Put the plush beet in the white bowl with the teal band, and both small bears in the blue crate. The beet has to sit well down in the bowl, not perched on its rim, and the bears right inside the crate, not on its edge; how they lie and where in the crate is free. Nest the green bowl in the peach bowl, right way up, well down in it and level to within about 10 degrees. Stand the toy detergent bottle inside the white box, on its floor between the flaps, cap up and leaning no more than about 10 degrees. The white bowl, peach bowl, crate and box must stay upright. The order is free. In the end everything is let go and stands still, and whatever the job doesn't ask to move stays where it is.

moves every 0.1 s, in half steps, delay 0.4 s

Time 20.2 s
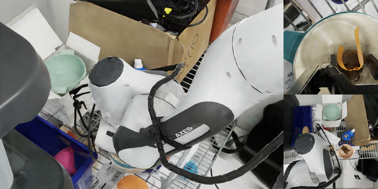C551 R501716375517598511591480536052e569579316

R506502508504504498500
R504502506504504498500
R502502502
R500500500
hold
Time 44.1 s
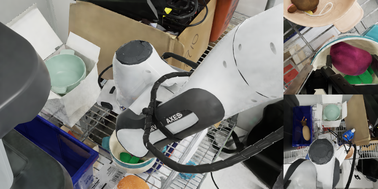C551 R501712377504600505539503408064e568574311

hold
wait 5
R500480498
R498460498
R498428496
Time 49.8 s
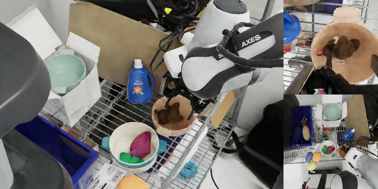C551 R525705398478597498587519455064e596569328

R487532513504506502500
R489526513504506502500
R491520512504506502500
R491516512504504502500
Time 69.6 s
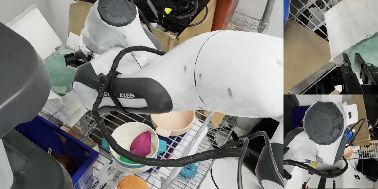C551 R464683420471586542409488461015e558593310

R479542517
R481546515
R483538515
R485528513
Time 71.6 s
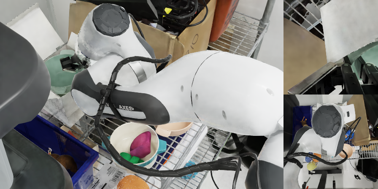C551 R460690425470584544409488460015e559609314

hold
hold
hold
hold
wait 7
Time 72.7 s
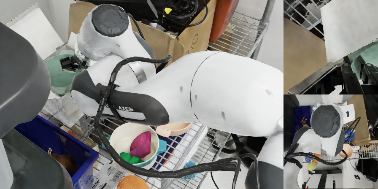C551 R460690424470584544409489460015e559608314

hold
hold
hold
R498500502500500500485
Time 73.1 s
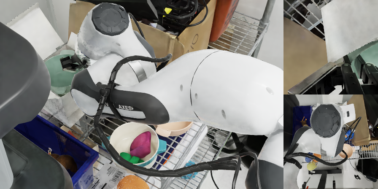C551 R460689424470585544409489460015e559607313

R498500502500500500485
R498500502500500500487
R498500502500500500495
R498500502500500500495
R498500502500500500495
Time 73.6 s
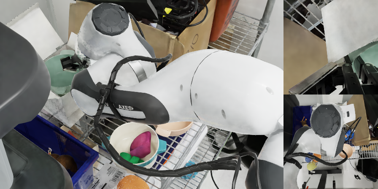C551 R461690424470585544409489460009e559607313

hold
hold
hold
hold
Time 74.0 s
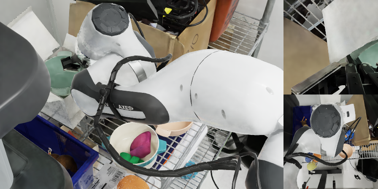C551 R460690424470585544409489460005e559607313

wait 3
R500504502
R500504502
R500504502
hold
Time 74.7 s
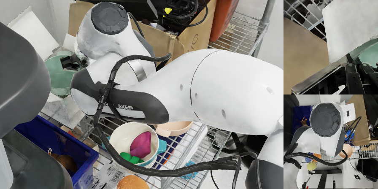C551 R460689424471585544409489460005e559607313

hold
hold
hold
hold
R502490502
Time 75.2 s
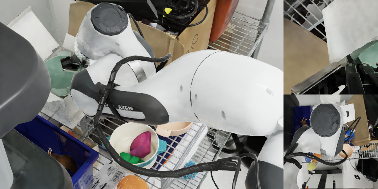C551 R460690424471585544409489460005e559608313

R502482500
R502466500
R504452498
R506426496
R510404492
R529388483
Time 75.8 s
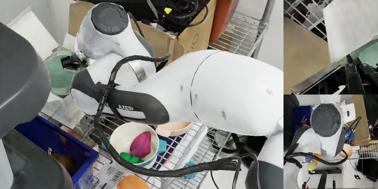C551 R460689425470585544409489460005e559608314

R549380474496498496495
R602414455494492492495
R647452437494488490495
R683486422494486492495
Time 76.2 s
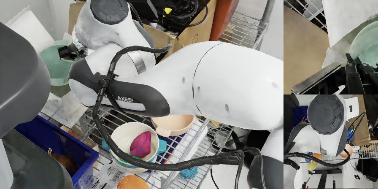C551 R459680427469583546409487461005e559603313

R702516401490484492495
R721548380486482491495
R732568367483482489495
R724578364485480489495
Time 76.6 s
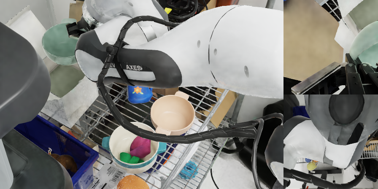C551 R468664430468582548409489460005e562586312

R706568369492480492495
R667556386496480496495
R638552400500480498495
R612560415502482498495
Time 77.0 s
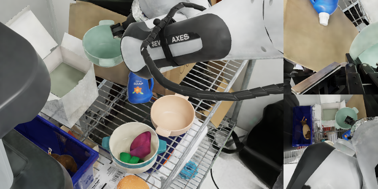C551 R496667426468584544411489457005e574567311

R595572426502482498495
R571564437504484498495
R550556450504486498495
R522532461506488498495
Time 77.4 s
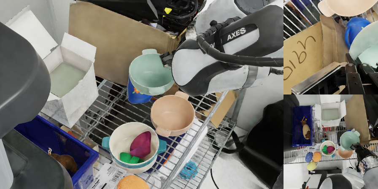C551 R521680416468586539413489452005e589559316

R501512468506490500495
R489496472508490500495
R487488475508490500495
R491488476508490498495
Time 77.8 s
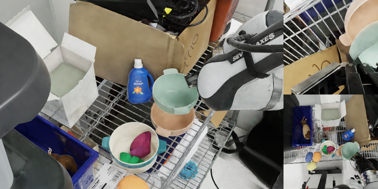C551 R534691411467587536415488449005e598559321

R495490476506490498495
R497490478504492498495
R501490484502494498495
R506490490
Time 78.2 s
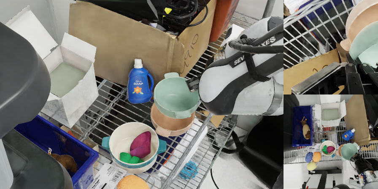C551 R534693410466587536415488449005e599561323

R506490496
R504490498
R502494498
hold
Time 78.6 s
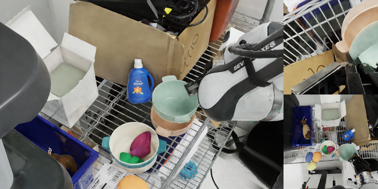C551 R533693408465586537417490445005e599560323

hold
R498504500
R498504500
R498504500
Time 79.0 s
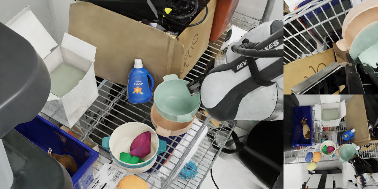C551 R534691407465586537417491445005e600559322

R498504500
R498504500
R498504500
R498504500
R498504502
R498502502
R498502504
R498502504
R494520508
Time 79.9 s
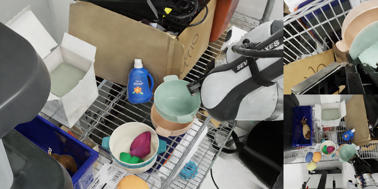C551 R534691407466586537417491445005e600559322

R491534512
R487544515
R487548515
R489544515
R489538515
R491528514506500500495
R493524514508500500495
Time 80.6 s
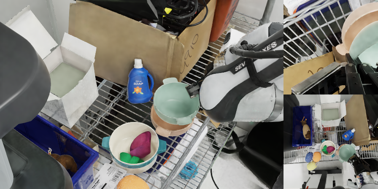C551 R534694407466587535417490445005e600561323

R495522514508500500495
R495522512508500500495
R495522512508500500495
R497518512508500500495
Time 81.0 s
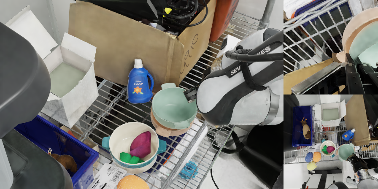C551 R533699407465587534417488445005e599564326

R497514512508500500495
R497508512508500500495
R497506512508500500495
R497504512508500500495
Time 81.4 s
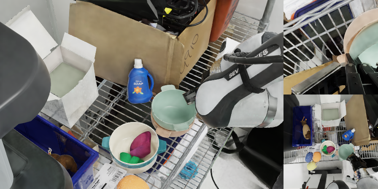C551 R533702407465587534417488446005e599566327

R496504510508500500495
R496506508508500500495
R498506506
R498504504
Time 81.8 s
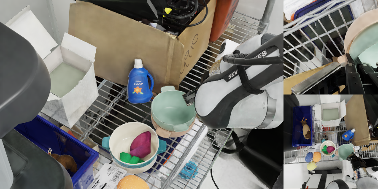C551 R533703407465587534417488446005e598567327

hold
hold
hold
hold
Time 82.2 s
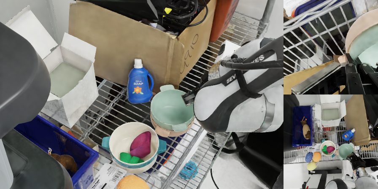C551 R532703408465586537417490445005e598568328

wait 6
R502500498498500500515
R502500498498500500515
R502500498498500500515
R502500498498500500505
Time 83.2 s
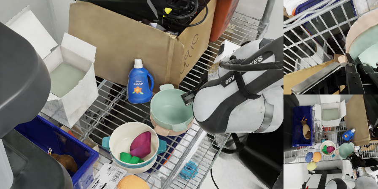C551 R532703409465586538417490445005e597569328

hold
hold
hold
hold
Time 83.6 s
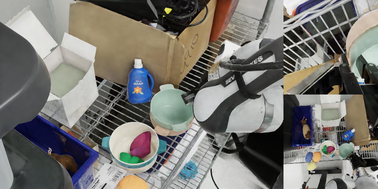C551 R532703409465586538417491445020e597569328

hold
hold
hold
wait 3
R498496498
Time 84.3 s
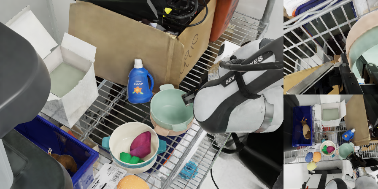C551 R532703409465586537417490445020e597569328

R498496498
R498496498
R498496498
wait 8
R504486496
R506470492
R503444488500502498500
R499424482502506496500
R479432481502520492514
R463440484504528492514
R445458484506534490513
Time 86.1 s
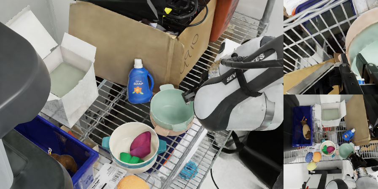C551 R532701409465586537417490445020e597567327

R432460491508536492500
R430474507510540490508
R433472523512538491508
R422474540516544489508
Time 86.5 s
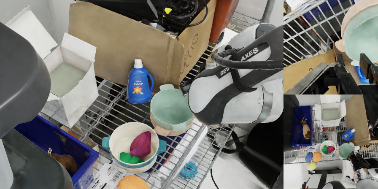C551 R530693408471587540413493451033e590561318

R432484545516536489500
R415488568521544485500
R396492585523550483500
R379490606527558479500
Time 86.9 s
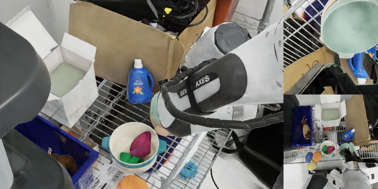C551 R522687404483588544406498467042e570561300

R365490612531556475500
R386500593529540477500
R403510578527530479500
R419518566523524481500
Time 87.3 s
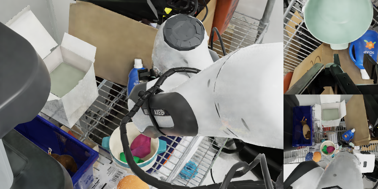C551 R514684409499589546400504492042e555572287

R438514553517516485500
R450510540516506489500
R461508526512498493500
R467508514512496495500
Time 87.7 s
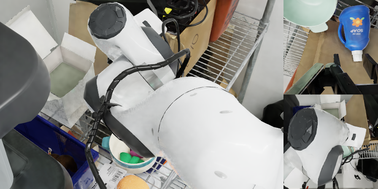C551 R501682419519584550402512517042e547593287

R468506505510496496500
R468504503510496496500
R472506501508496496500
R478504501506496498500
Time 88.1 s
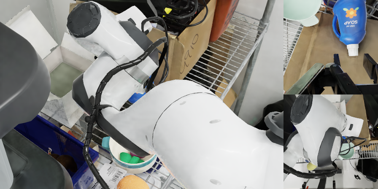C551 R498683424525582551404515523042e547602294

R488502503
R496498504
R500494504
R502494502
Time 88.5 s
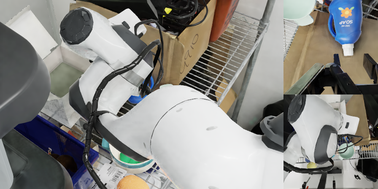C551 R495683424526580554404516523042e547604295

R502496500
hold
R500500496
R500500496
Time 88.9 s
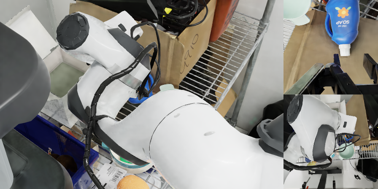C551 R494684425526579555404516522042e547606295

R500500496
R500500496
R500500496
R504516508
R509530520
R511538526
R511542532
R506540534
R501538530
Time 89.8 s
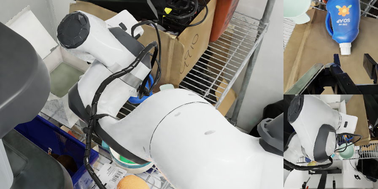C551 R495684425526579555404516523042e548606296

R497534526
R495532524
R493528522
R493528522
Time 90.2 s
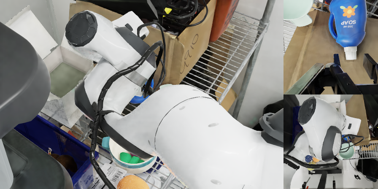C551 R498688428527580553404516524042e549608299

R495528520
R495526518e517516527
R495522514e513512521
R492516510
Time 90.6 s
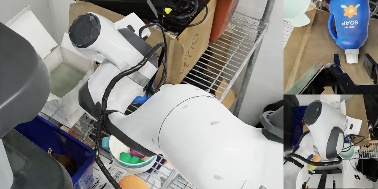C551 R498691430527580553404517523042e551611301

R490508508
R490504506
R490506504
R494506504
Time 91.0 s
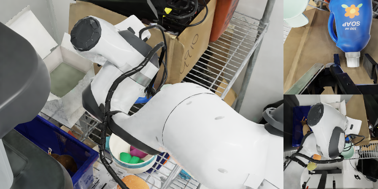C551 R499693432528579554404518523042e552612304

R498506504
R500504502
hold
hold
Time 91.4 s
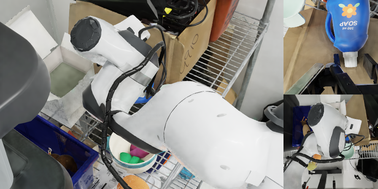C551 R498694432526580555404517522042e553613305

hold
R502504502500500500491
R504508504500500500491
R504508504500500500460
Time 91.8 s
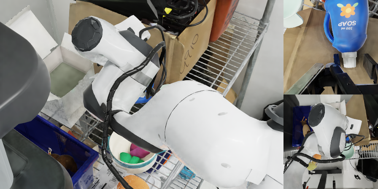C551 R498694433526580555404516522042e553613305

R504506504500500500467
R502504502500500500469
R500504502502500500478
R500504502502500500480
R500504502500500498480
